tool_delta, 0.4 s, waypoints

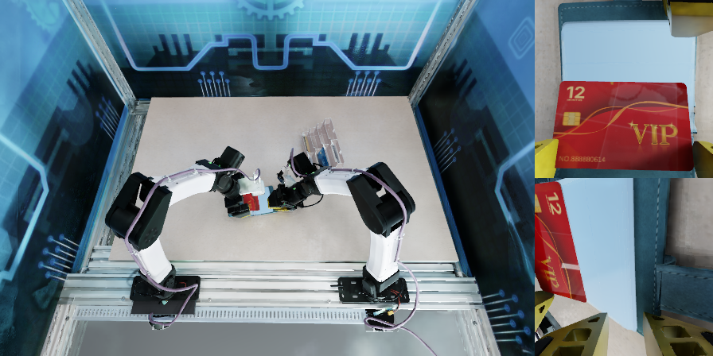R 10 934 423, -68 73 -10, 72 69 10, 22. L -86 917 445, 36 93 10, 16 4 -99, 84. Camera 953, -1 87 50, 100 1 0

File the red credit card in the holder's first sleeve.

R501500500500500500501 L512500507497501496489
